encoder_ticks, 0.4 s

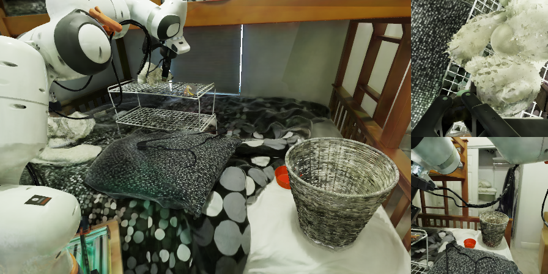R joints 61 31 -18 -65 36 108 57, 439 648 417, -16 48 -87, 35 85 40, 65. Camera 233 -357 629, 32 81 -48, 92 -39 -5
2740,2397,1840,1310,2456,3274,2693,65

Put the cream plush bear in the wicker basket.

2766,2207,1762,1080,2354,3286,2785,25
